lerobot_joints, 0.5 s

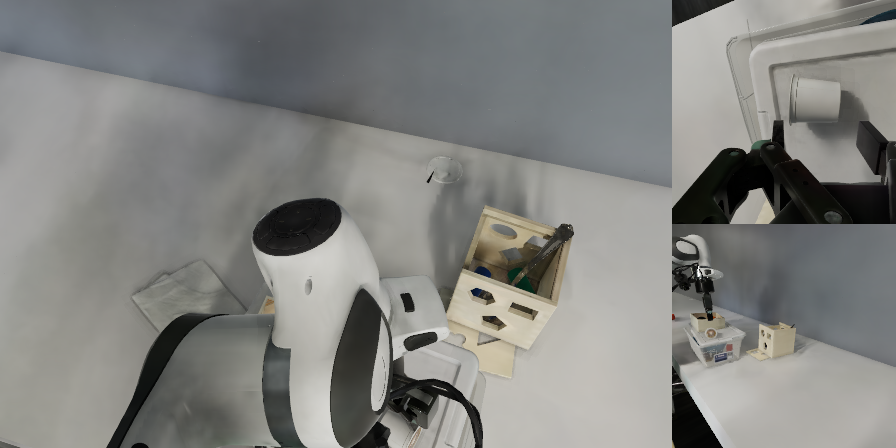R joints -6 -35 15 -151 -10 113 28, 346 -8 197, -3 -30 -95, 28 91 -30, 57. Camera 146 -2 869, 53 16 -83, 28 -96 -1
{"j1.pos": -6.2, "j2.pos": -35.2, "j3.pos": 14.8, "j4.pos": -150.6, "j5.pos": -9.6, "j6.pos": 113.0, "j7.pos": 27.6, "grip.pos": 65}

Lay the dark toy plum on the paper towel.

{"j1.pos": -0.3, "j2.pos": -34.9, "j3.pos": 18.7, "j4.pos": -142.2, "j5.pos": 6.4, "j6.pos": 107.4, "j7.pos": 35.5, "grip.pos": 86}
